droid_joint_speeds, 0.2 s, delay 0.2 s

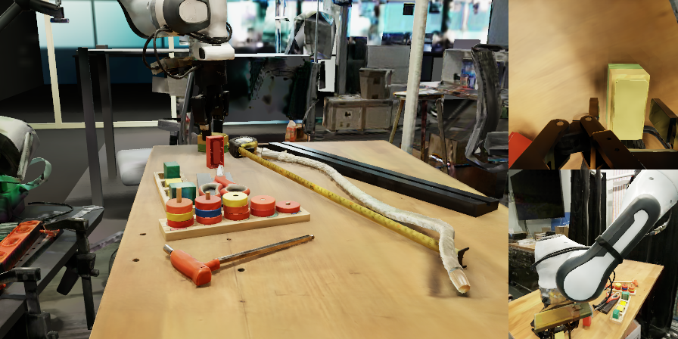R joints 4 15 34 -124 -14 137 67, 452 338 42, 1 -1 -100, 36 93 -1, 46. Camera 600 -754 265, -4 96 -27, 100 5 0

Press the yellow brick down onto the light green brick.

[0.00, -0.02, 0.00, 0.01, 0.01, -0.01, -0.01, 0.43]
